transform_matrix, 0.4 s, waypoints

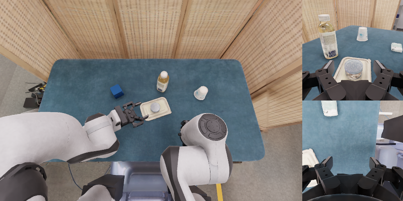R 325 -153 189, 0 0 -100, -100 -8 0, 74. L 474 51 114, 54 -79 -31, -83 -57 0, 76. Camera 254 -7 852, 35 2 -94, 8 -100 0
right matrix: 0.079 -0.997 0.001 0.325 -0.997 -0.079 -0.001 -0.153 0.001 -0.001 -1.000 0.189; gripper: 0.074
left matrix: 0.174 -0.825 0.538 0.474 -0.253 -0.565 -0.785 0.051 0.952 0.000 -0.307 0.114; gripper: 0.076

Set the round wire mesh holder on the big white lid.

done
